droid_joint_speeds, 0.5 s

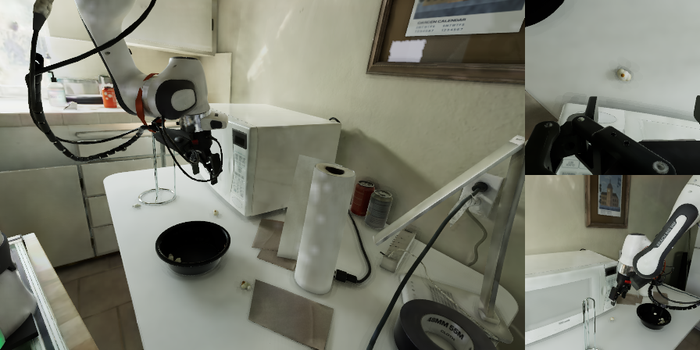R joints 17 6 -8 -145 -2 163 12, 507 91 139, 20 3 -98, 1 100 4, 89. Camera 55 -513 453, 72 60 -36, 66 -75 8

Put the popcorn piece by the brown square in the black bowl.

[0.14, 0.21, -0.13, 0.04, 0.08, 0.17, 0.02, 0.00]
